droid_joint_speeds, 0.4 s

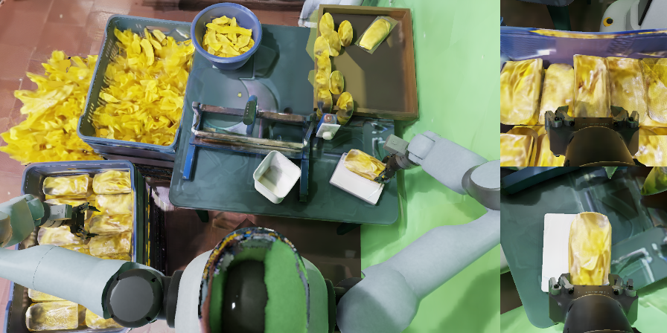R joints 48 39 -135 79 62 -8 -32, 437 -438 52, 5 11 -99, 91 -41 0, 73. L joints 148 12 -45 -67 -30 -34 27, 203 564 -32, 5 -35 -94, -99 -13 0, 84. Camera 47 9 1297, 29 1 -96, 6 -100 1

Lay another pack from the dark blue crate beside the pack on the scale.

[-0.03, 0.00, 0.01, -0.03, 0.02, 0.01, 0.00, 0.68, 0.15, 0.03, -0.11, 0.02, -0.01, 0.00, -0.04, 0.19]
